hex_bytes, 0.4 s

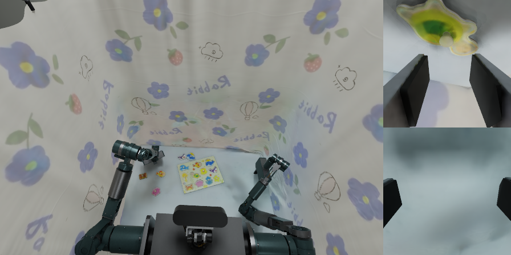R 448 1174 474, -6 100 -4, -4 -4 -100, 80. L -299 1208 663, -26 82 51, -89 1 -46, 34. Camera 1251, 0 79 62, 100 0 0

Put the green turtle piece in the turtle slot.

80080080080080080000586580189E7FC7FA810AA7
